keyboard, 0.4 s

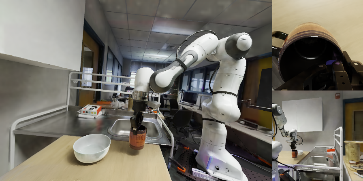R 21 248 514, -5 99 -11, -42 -12 -90, 8. Camera 383, 0 5 100, 100 -9 0

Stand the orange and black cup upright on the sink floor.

> x8
